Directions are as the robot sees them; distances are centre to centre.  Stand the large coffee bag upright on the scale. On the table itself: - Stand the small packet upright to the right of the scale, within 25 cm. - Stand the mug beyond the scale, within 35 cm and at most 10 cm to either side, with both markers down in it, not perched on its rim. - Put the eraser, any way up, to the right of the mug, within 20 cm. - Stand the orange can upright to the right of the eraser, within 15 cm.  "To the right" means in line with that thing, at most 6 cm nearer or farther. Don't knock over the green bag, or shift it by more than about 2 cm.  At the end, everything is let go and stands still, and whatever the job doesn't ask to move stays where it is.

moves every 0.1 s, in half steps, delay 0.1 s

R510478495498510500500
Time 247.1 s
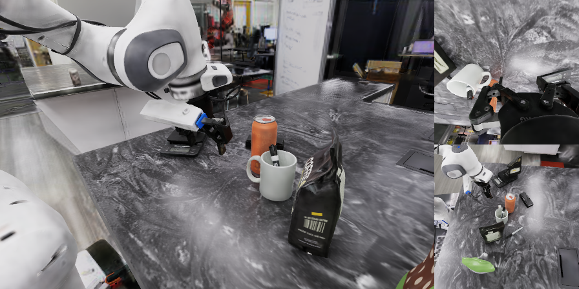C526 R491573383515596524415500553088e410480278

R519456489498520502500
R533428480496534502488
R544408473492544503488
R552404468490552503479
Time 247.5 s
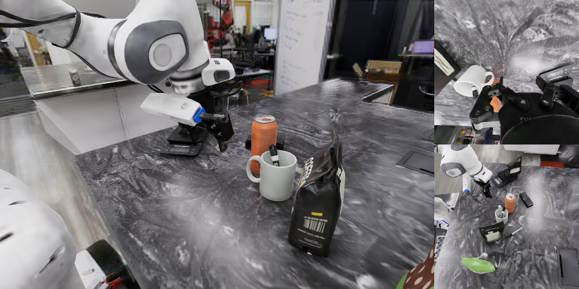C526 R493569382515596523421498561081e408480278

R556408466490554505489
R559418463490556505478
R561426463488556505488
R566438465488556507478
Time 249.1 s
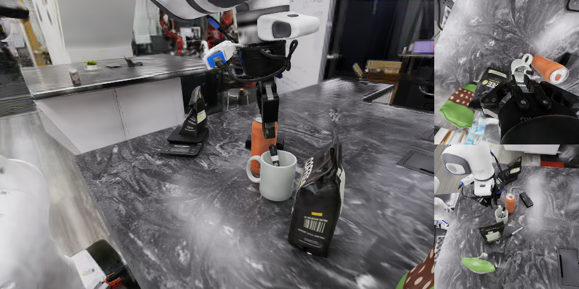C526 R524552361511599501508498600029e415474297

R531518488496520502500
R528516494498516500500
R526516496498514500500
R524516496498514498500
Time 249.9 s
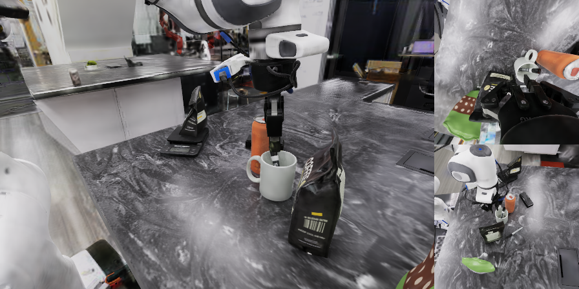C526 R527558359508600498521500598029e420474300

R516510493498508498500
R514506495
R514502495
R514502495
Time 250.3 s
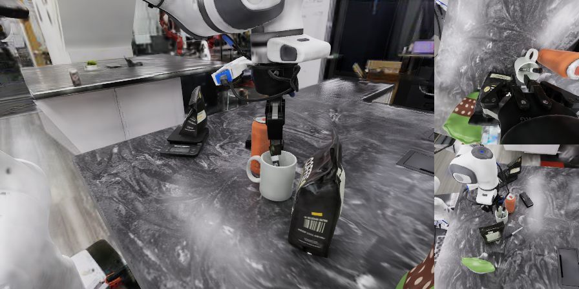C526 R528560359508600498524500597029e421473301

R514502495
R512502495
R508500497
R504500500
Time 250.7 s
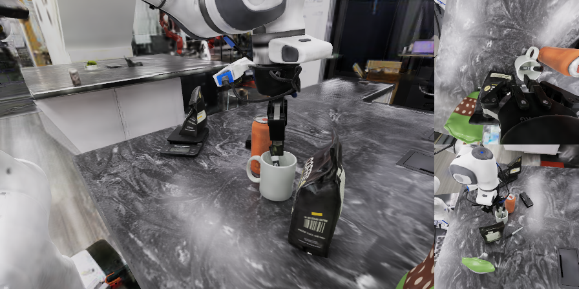C526 R529560358509600498525500597029e421473301

hold
hold
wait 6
R500524504502502500500
R500552506500504500500
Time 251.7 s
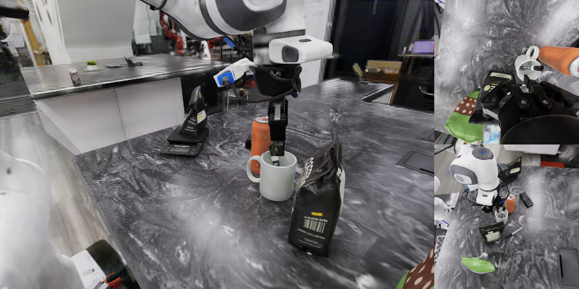C526 R529560358509600497525500597029e421473301

R498576506
R494590502
R494570498
R492556495
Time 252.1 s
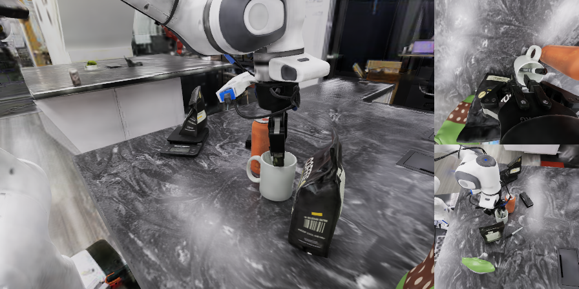C526 R530569360509600497527500596029e424473303

R494542494
R492528495502500500471
R492518495502500500471
R492512495502500500474
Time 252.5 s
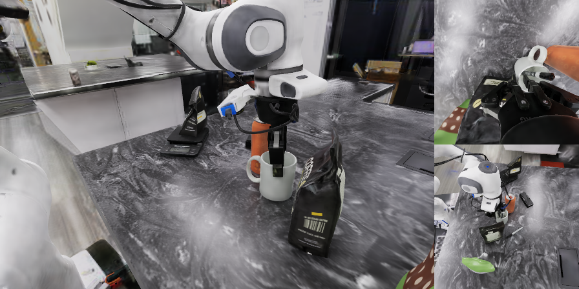C526 R530574360509600497527501596021e426473304

R492508495502500500484
R492508497502500500493
R490508495502500500493
R490508495502500500493
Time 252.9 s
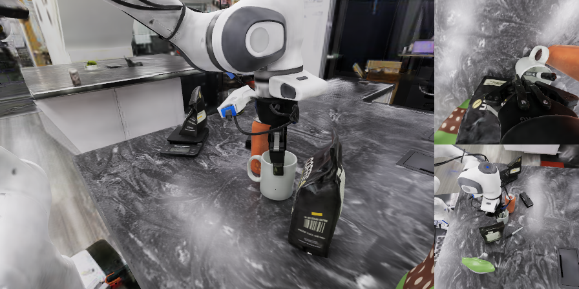C526 R531575360509600497527500596007e426473304

R490508495
R492508497
R492508497
R492508497
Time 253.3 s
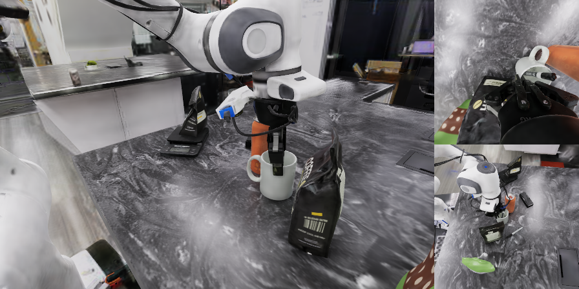C526 R530575360510599498527499596007e425473303

R492496497
R492482497
R492460497
R492438497
R494438496
R498442500
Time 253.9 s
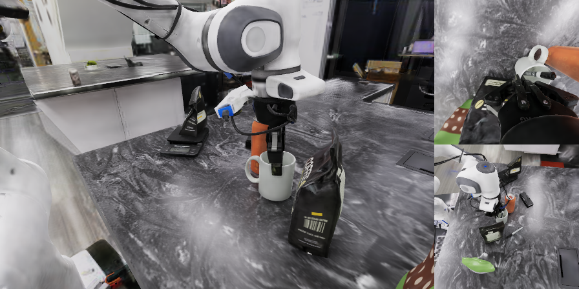C526 R529574359509600497527500596007e424473303

R500452504
R502460504
R504464506
R504468506
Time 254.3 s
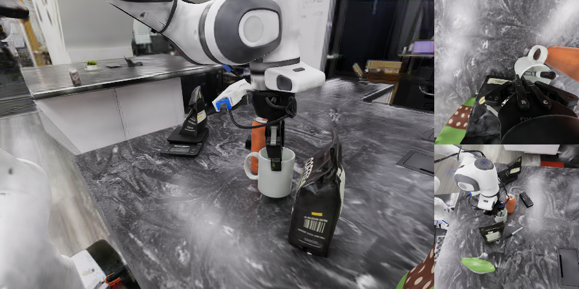C526 R529570359510599497527500596007e423473302

R502478506
R500488504
R498498504
R496504502
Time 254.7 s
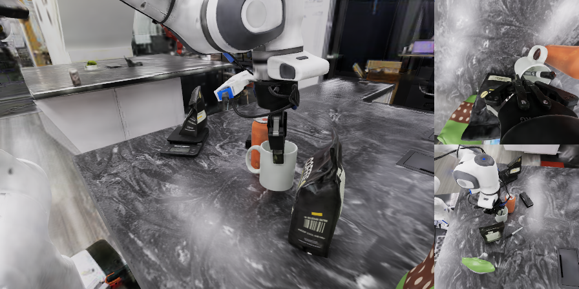C526 R530566359509600497528500596007e422473302

R496504502
R498504502
R498504502
R498504502
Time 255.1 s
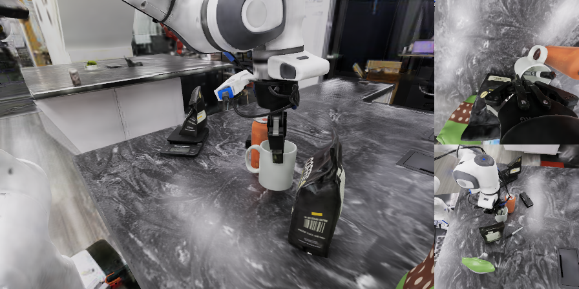C526 R529566359509600498527500596007e422473302

R500504500
R500504500
R500504498
R500504500
R482494495
R465484493
R439474491
R419462490
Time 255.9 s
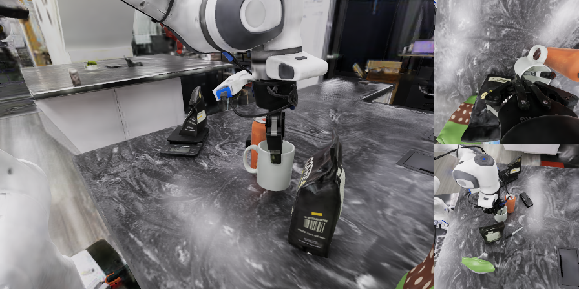C526 R528566359508600498527500596007e421473301

R408458499500492496493
R402456507500486496493
R408460525500476496493
R417466538500470496493
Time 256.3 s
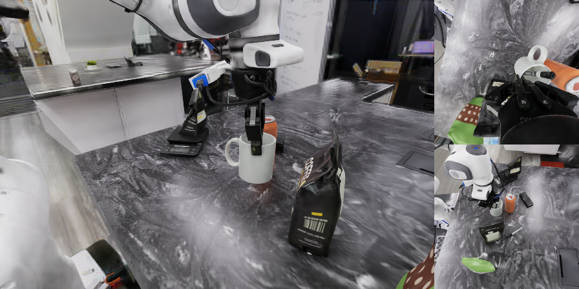C526 R516561360507600498522500598007e413475296

R432472553500464496493
R444476562500462496493
R461482571500458496493
R474484578498456498493
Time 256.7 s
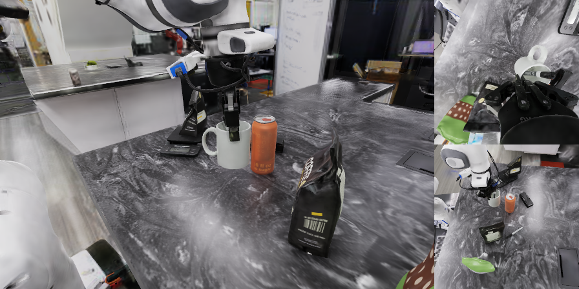C526 R506557369508600500503499600007e409476292

R490484587500454498493
R503486596500454498493
R514490601500454498493
R522494607500452498493
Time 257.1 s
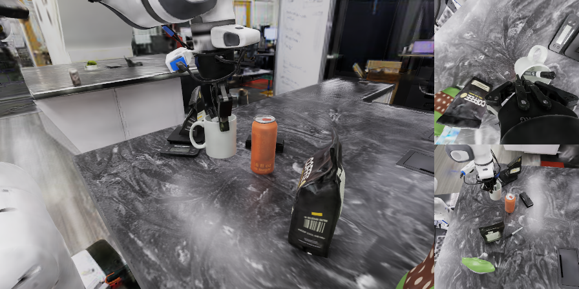C526 R501555380508600502479499598007e412475293

R526496610500452498493
R528498612500452498493
R530500612500452498493
R532500612500452498493
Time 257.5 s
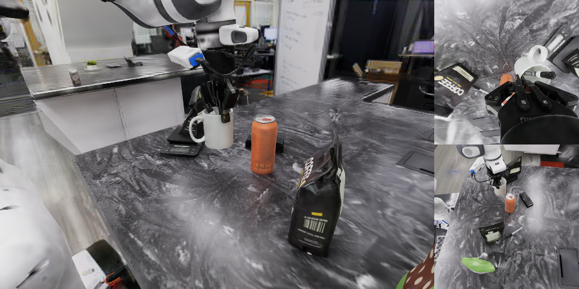C526 R502555393508600504455500589007e420474299

R534502612502454498493
R535502614502456498493
R535504614502458498493
R535506614502460498493
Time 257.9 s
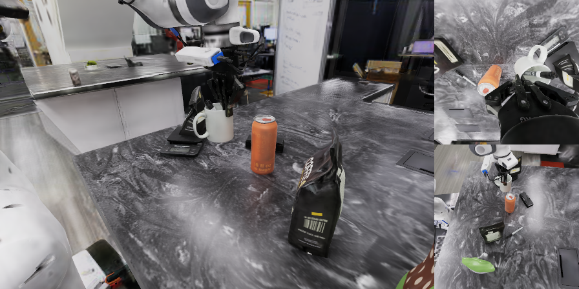C526 R505556406506600505435500576007e428473308

R537508614502462498493
R537508614502464498493
R537510614502474498493
R537512614502484498493
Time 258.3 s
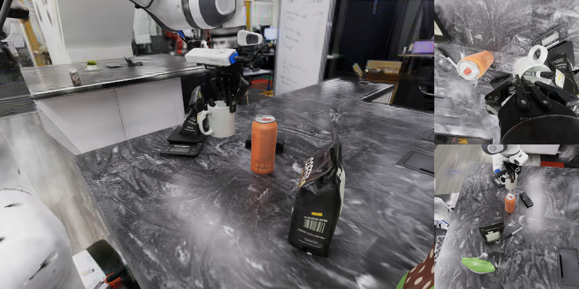C526 R508558419505600506422500562007e436475318

R536516612502492498493
R536518612
R536522608
R534524606
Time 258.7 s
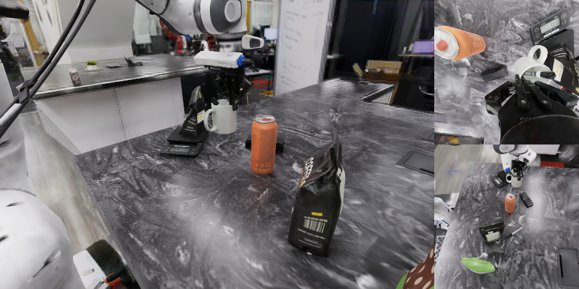C526 R510561433504600508418498558007e443479328

R531532596
R526534584500504496493
R523530568500506494493
R520528551500506494493
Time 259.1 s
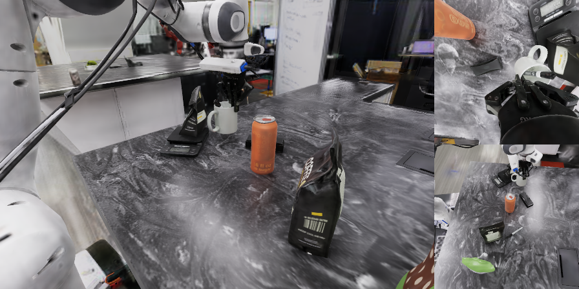C526 R512567445503600508418498557007e449483337

R519524539500506494493
R516520531502504494493
R516516525501504492493
R516512523503504492493
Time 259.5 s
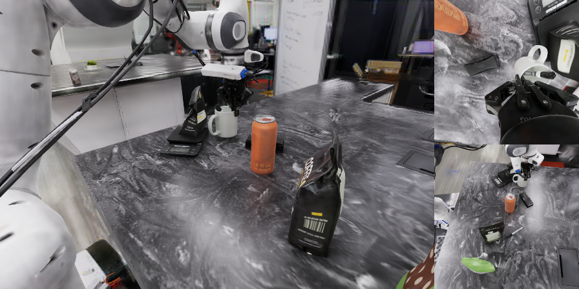C526 R512572448502600507418498557007e452486341

R515510519503504492493
R513512517504504494493
R513514515502504494493
R511512513502504494493
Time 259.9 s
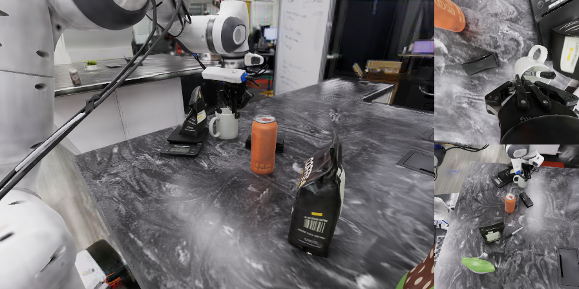C526 R513574450502600507418498557007e452487342

R511512511502504494520
R511512511502504494520
R511512511502504494519
R511512509502504494510
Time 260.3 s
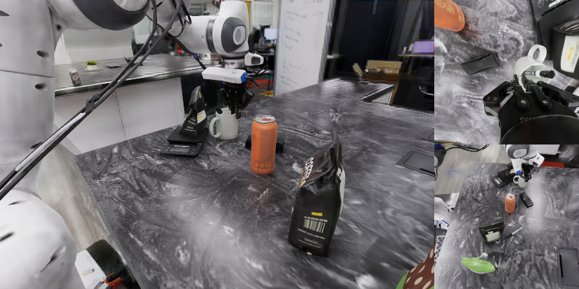C526 R513574450503600507418498557021e453487342

R511512509500504494500
R509512507500504494500
R504508504
R504504502
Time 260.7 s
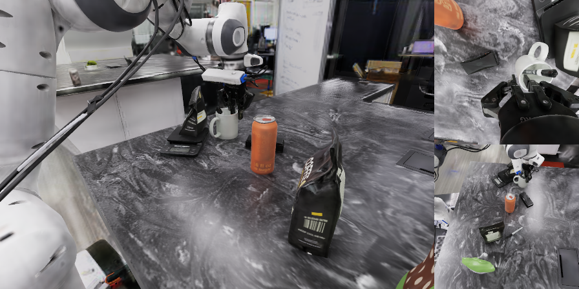C526 R514575451505600507418500558027e453488343

hold
R504496496
R502496496
hold
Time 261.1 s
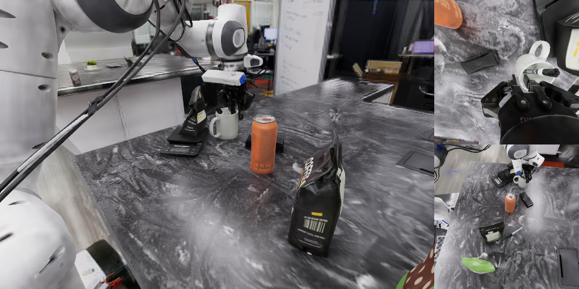C526 R514576451506600508419500559027e453488343

hold
R498498500
R498498498
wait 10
R500472498
R500442498
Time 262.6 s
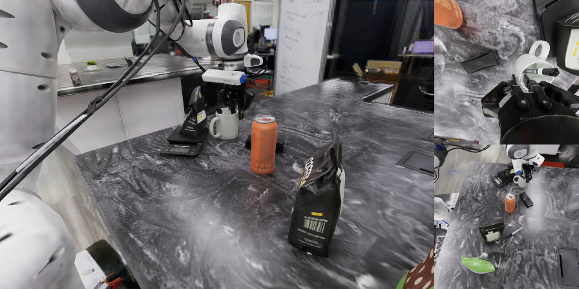C526 R514575451506600508419500559027e453488343

R503418492
R507404487
R522414470
R535432455
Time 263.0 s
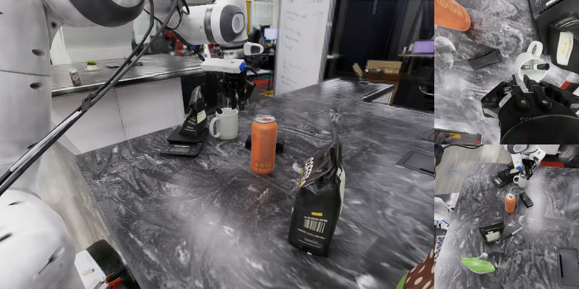C526 R515565450507599508419501559027e452486340

R548456440
R551472432498498506500
R549486428498498506506
R543494425499498508506
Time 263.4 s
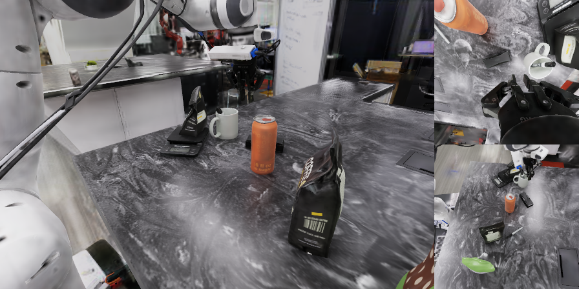C526 R523557442509599508420503559028e451484336

R536502423501498508507
R532504421501496508500
R530506422503496508500
R530506422502496506500
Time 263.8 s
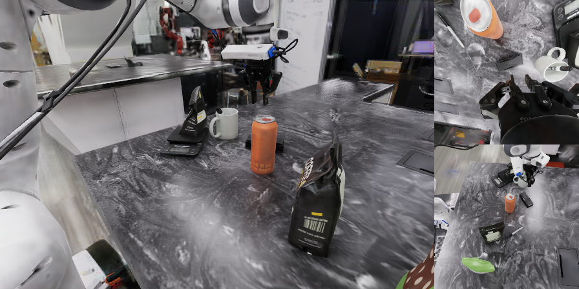C526 R532557430508599506420503559036e452482332

R532508423504498506500
R535510425504498506500
R535514427504496506506
R537516429504496506506
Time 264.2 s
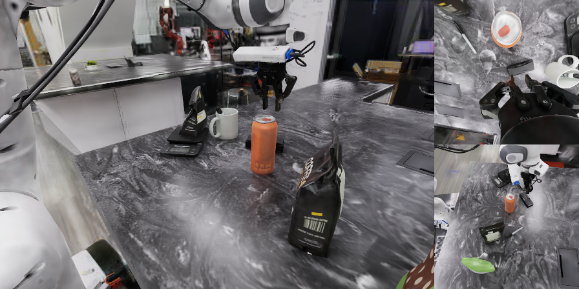C526 R538558417507600505420503559036e451480328

R537518431497490510506
R537518431491486515500
R537520431481480519500
R541522435476478524500
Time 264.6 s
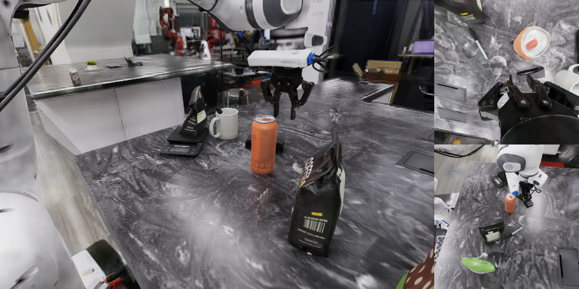C526 R544560405504600501417503556043e452480326

R552522440470474524500
R560526443466472525500
R566530445462472523500
R568532447459470521500
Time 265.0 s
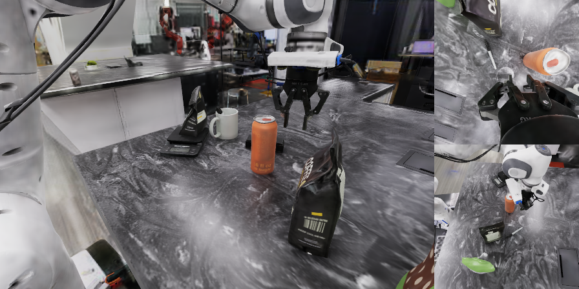C526 R549563392494599485411501546043e459484329

R570536449459472521500
R569536451459472519500
R554528472471480514500
R549528478475482512500
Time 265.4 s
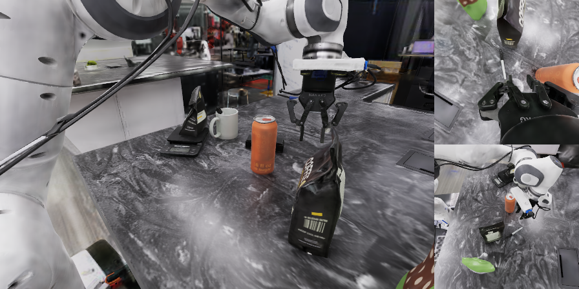C526 R557568381489593464406501533043e468491335

R541526481479484510500
R539522481479484510500
R531518488482488507500
R526520494486490507500
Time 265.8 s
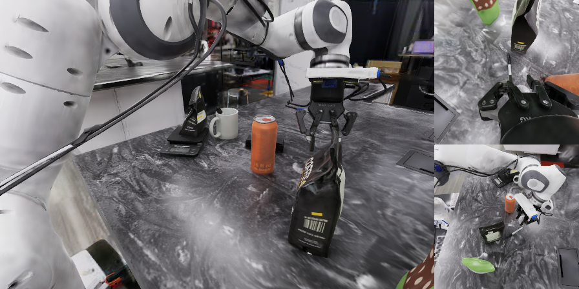C526 R561572376488588454403501526043e473497339

R520520501488492505500
R516518503488492505500
R514518505488492505500
R514516505490494503500
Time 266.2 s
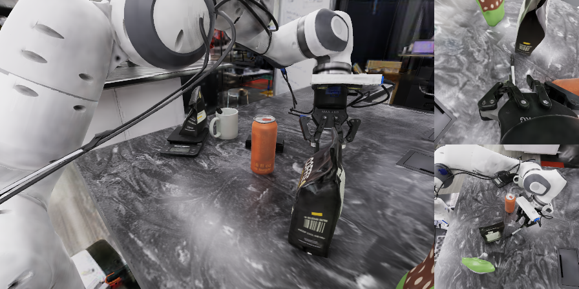C526 R564576374488585449403501523043e476500341

R514516505490494503500
R514516503490494503500
R512512505492494505500
R511508507494496504500
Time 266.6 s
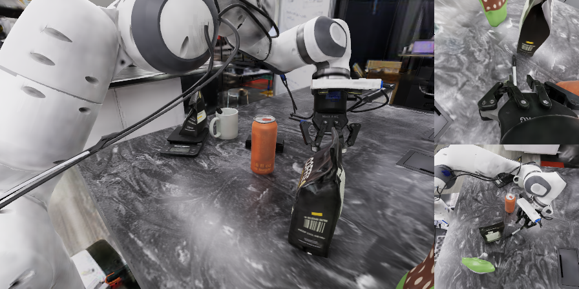C526 R564578373489583446402501521043e477502342

R509502509496496502500
R507498510
R507498510
R507498510
